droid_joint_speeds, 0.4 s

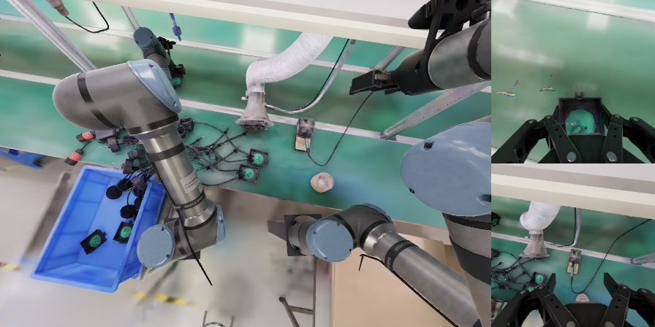R joints -72 -53 -111 -79 82 16, 370 -321 433, 48 0 -88, 0 -100 0, 88. L joints -72 -137 -77 -34 85 13, 834 363 36, 37 3 -93, 6 -100 -1, 73. Camera 72 2 769, 31 -2 -95, -3 -100 2

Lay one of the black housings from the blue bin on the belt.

[0.00, 0.00, 0.00, 0.00, 0.00, 0.00, 0.00, 0.01, -0.02, -0.01, 0.03, -0.02, 0.00, 0.00]
